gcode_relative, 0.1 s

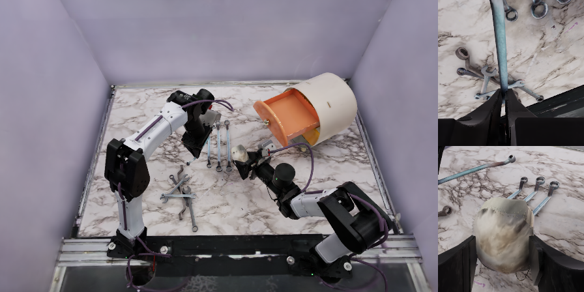R 311 -35 129, 71 70 -3, 69 -71 -11, 54. L 313 125 135, 5 -13 -99, -41 -91 10, 8. Camera -150 -16 954, 52 7 -85, 9 -100 -3

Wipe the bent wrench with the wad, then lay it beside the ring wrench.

T1 G91 G1 X-6.9 Y-8.9 Z8.0 A-1.1 B-0.9 C0.5 S49.4
T2 G91 G1 X8.1 Y3.7 Z-10.7 A3.5 B0.0 C5.7 S0.0
